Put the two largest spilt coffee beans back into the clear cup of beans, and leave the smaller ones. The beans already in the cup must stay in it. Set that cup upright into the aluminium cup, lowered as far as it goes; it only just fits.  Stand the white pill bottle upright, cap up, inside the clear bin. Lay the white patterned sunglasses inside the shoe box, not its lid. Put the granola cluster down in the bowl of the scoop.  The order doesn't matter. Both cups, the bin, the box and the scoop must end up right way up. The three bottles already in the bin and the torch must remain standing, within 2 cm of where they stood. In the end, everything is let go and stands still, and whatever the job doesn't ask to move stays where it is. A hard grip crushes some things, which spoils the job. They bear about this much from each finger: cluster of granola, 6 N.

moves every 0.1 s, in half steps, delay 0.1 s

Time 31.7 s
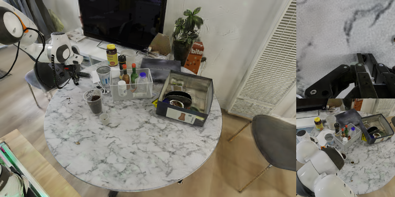C545 R378683469500600500432500573011e374550371

R501496494499500498492
R501496494499500498492
R501496494499500498492
R501496494
R501496494
R501496494
R501496494
R501496494
R501496494
R501496494
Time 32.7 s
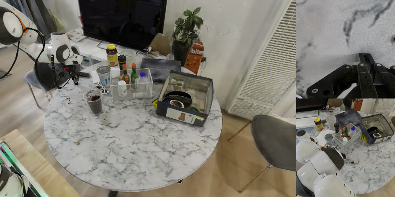C545 R378683469500600500432500573008e374550371

R503496495
R503496497
R503496497
R503496497
R503496497
R503496497
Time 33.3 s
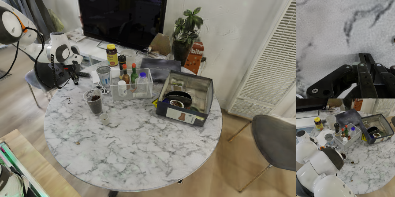C545 R378683469501600500432501573008e373550371

R500496498
hold
hold
hold
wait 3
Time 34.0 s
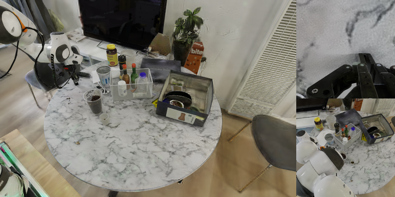C545 R378683469501600499432501573008e374550371

hold
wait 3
R500480500
R500460498500502502492
R512432482500510502492
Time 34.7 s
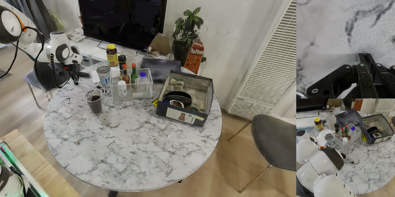C545 R378682469501600499432501573008e374549371

R526412467500516502492
R550400440500526500492
R567396419500532500492
R575402401500536502492
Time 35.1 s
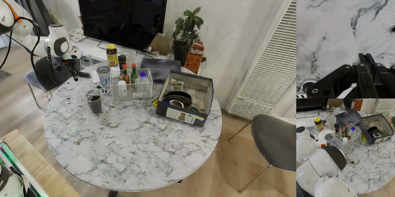C545 R383671466501600499438501579008e375539367

R580408392501538502492
R570424398503536503492
R559436409505534503492
R552446422505532503492
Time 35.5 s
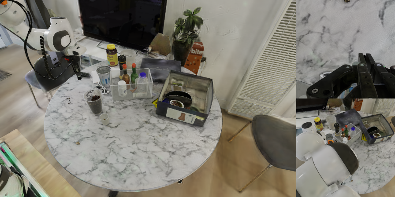C545 R396658451502600497453504588008e378524358

R531464450507522504492
R533466457507522504492
R537468458507524504492
R549464452508526502492
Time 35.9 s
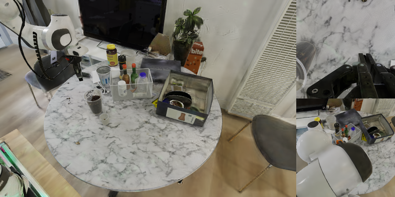C545 R402652441501600496464504593008e380515350

R539470466508520502492
R541468465510520502492
R544468461510522502492
R554466454508526502492
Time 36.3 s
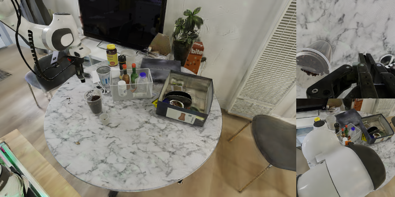C545 R409648432501600496474504596008e382510344

R545470468508520502492
R547472466508520500492
R551472461508522500492
R558474454508524500492
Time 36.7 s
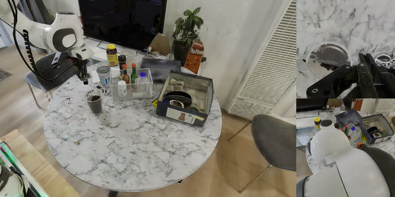C545 R416645424500600496485504599008e384506338

R549478467509518498492
R550482471509516498492
R545488476509514496492
R544492478507512496492
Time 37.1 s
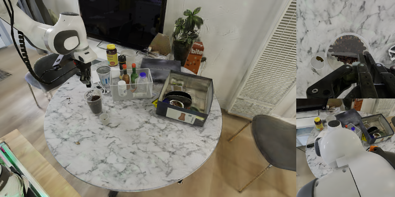C545 R422643416498600496495503600008e386503333

R544494482507512496492
R539494491507510496492
R533498500507508496492
R529502507507506496492
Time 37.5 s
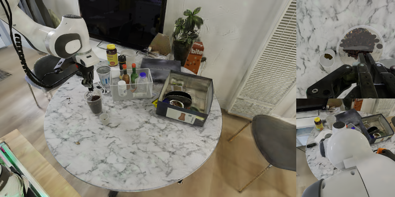C545 R426643410498600497500504600008e388502331

R526506510507506496492
R526508512507506496492
R526510512507506496492
R527512515507506498492
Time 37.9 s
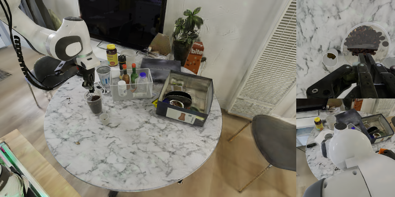C545 R427645408499600497503503600008e388502330

R524508518507504498492
R523506522507504498492
R520504527507502498492
R518504529507502498492
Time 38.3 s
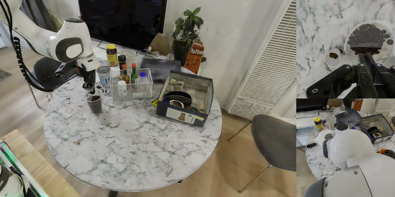C545 R428645407499600496504504600008e388502330

R518504529507502498492
R518504529507502498492
R517504525507502498492
R514504520
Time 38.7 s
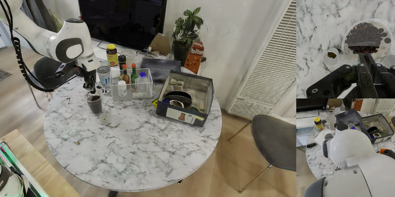C545 R429645408499600498505502600008e388502331

R509502514
R504500509
R501500504
hold
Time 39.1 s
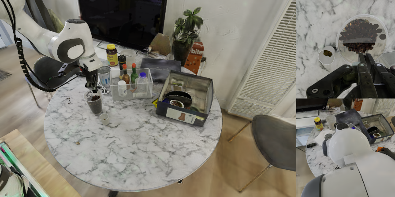C545 R431646410500600500506500600008e388503332

hold
hold
hold
hold
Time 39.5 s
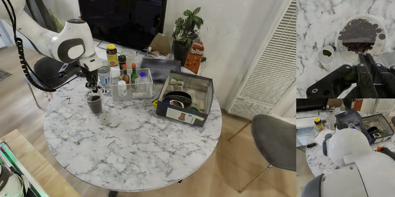C545 R431646410500600500505500600008e389503333

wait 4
R497500497
R495502495
R495518495
R495530495
R499538496
R503540497
R504532499
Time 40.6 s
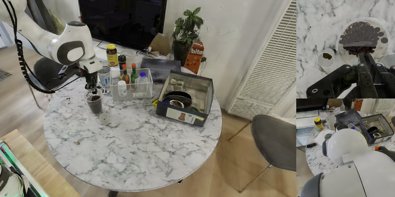C545 R430649410499600500505500600008e389504334

R504528501
R503524503
R503522503
R505524503
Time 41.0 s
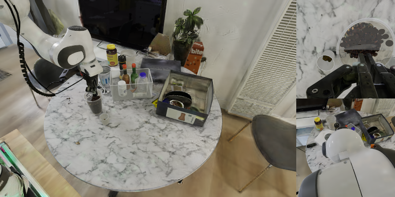C545 R430653409499600500505500600008e389505337

R505524503
R505522503
R505516503
R505510505
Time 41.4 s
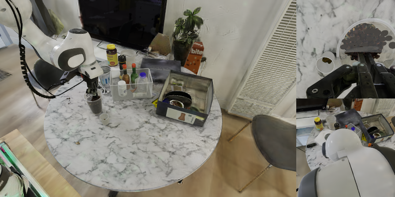C545 R430655409499600500505500600008e389507338

R505506505
R504504507
R505504505
R503504505
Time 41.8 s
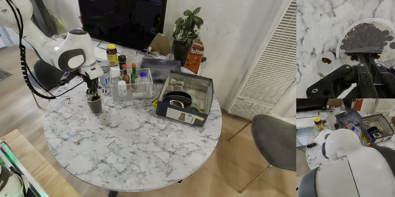C545 R430656409499600500505500600008e389507339

R503504503
hold
hold
hold
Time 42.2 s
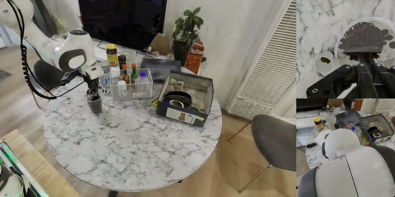C545 R430656410500600500505500600008e389507340

hold
R498498500500500500514
R498498500500500500509
R498498500500500500508
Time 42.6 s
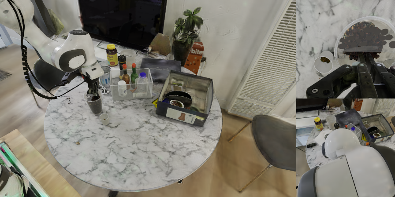C545 R430656410500600500505500600013e389508340

hold
hold
hold
hold
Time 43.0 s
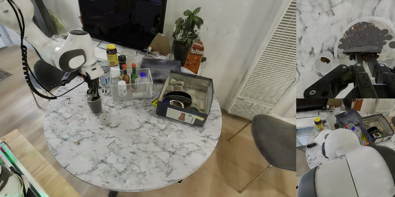C545 R430656410500600500505500600016e389507340

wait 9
R498474500
R498452500
R487432503
R475420502498500500500
R450432511497500497500
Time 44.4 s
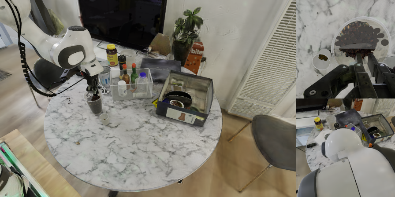C545 R430651412500600501504499600016e388506337

R430448516497498497500
R422466516495498495500
R418488517495500495500
R417500519495500495500
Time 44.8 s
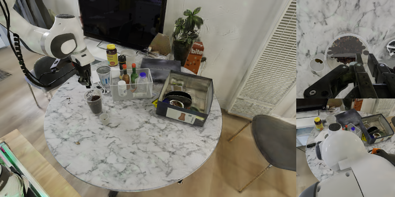C545 R420643417502600502501498600016e386502332

R417508521496500493500
R440510516496500493500
R443518521496500493500
R444528528496500493500
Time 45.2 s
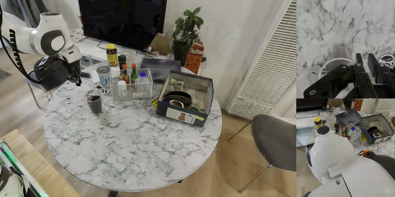C545 R407643420503600502499498600016e382502332

R438536536496500491500
R451536533496500491500
R450546535497500489500
R452554538498500489500
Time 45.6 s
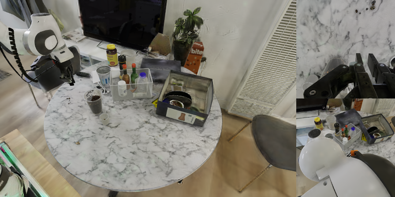C545 R396645424505600501497499600016e379504335

R446562543498500489500
R459554535498500489500
R461564534498500489500
R467570533498498489500
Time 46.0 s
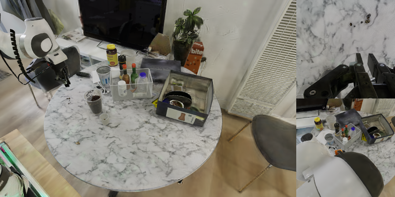C545 R387651428507600501495500600016e374508341

R470574532500498490500
R472572530500500490500
R484556525500500492500
R491550520499502494500
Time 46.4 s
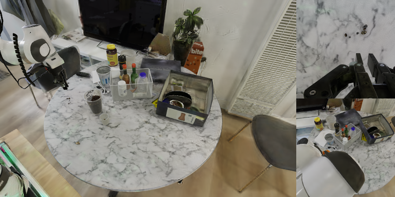C545 R381660431510600501493500600016e370513346

R500544516499502494500
R503542513499502494500
R502542511
R500538510
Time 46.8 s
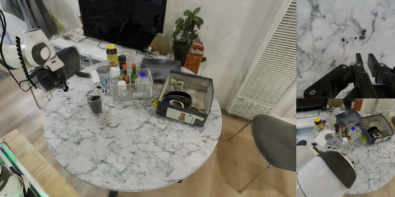C545 R380664432511599500492500600016e368517350

R500536510
R500534508
R500534508
R500532508
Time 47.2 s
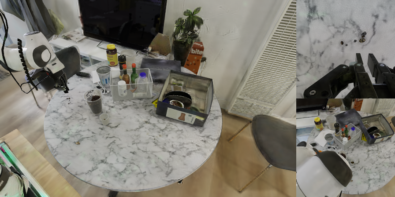C545 R379668433512599500492501600016e367519352

R502526507
R502520507
R503516505
R503514505
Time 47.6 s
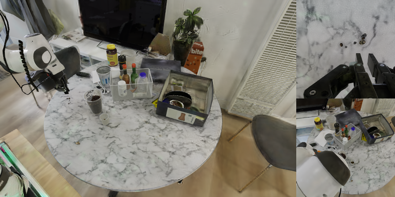C545 R379670433512599500492501600016e366520353

R503514505
R503512505
R503510503
R503506503
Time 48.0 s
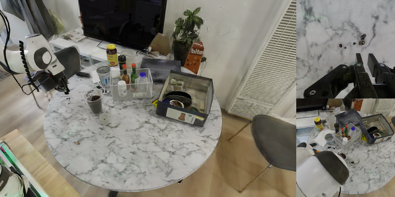C545 R379671433513599500493501600016e366521354

hold
hold
hold
hold
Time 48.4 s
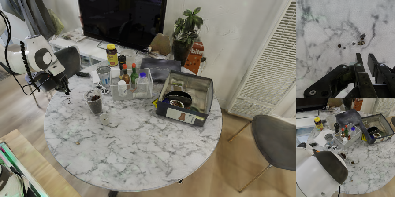C545 R380672434513599500494500600016e366522355

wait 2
R499498498
R499498498
R499498498
hold
R492506498500498500511
R486516499500498498511
R488530499500500498508
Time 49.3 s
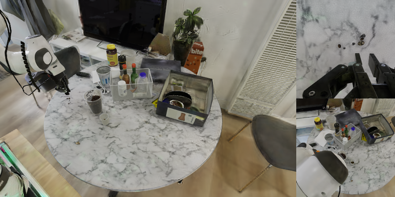C545 R379672434513599500493501600023e366522355

R494540499
R498546500
R501544502
R501532506
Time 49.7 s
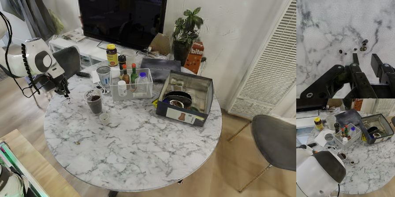C545 R378676433513599500493501600027e365524356

R500526508
R502524509
R502526509
R502528507
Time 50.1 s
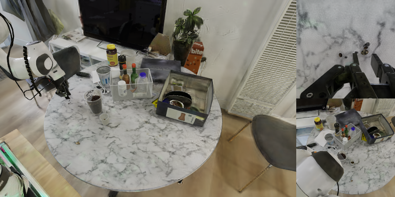C545 R378679433514599500493501600027e365526358

R502530507
R502524507
R501518506
R501512506
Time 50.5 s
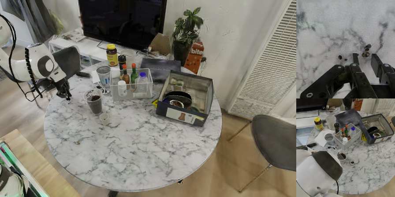C545 R379682433514599500493501600027e365528359

R499508506
R499508506
R499506504
R500504502
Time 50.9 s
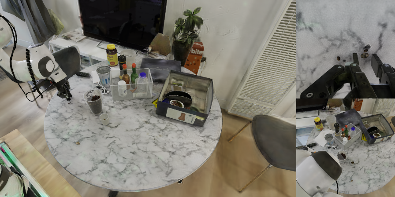C545 R379682434514599501493500600027e364529360

hold
hold
hold
hold
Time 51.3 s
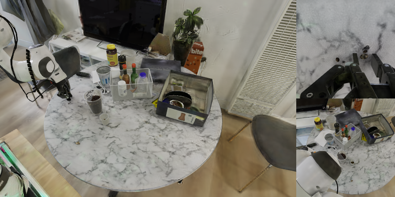C545 R379683434514599501494500600027e364529360

R497476497500496502500
R492456498
R484438496498492510500
R477424494496490516500
R477452486495490519500
R482480479493490519500
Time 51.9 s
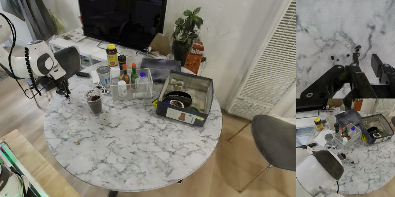C545 R376678437510599502492498600027e366527359

R490506473494490517500
R494512472493492511500
R497516479494494507500
R498518483497494505500
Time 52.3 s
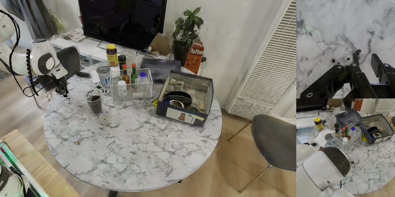C545 R374678436502600501489499599027e371526359

R497520487497496503500
R500522490
R501520494
R501520496
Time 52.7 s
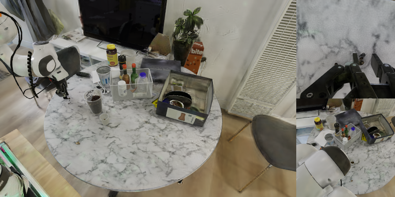C545 R374680434501600500488500599027e372527360

R502518499500496502500
R502512500
R503506503
R503502503
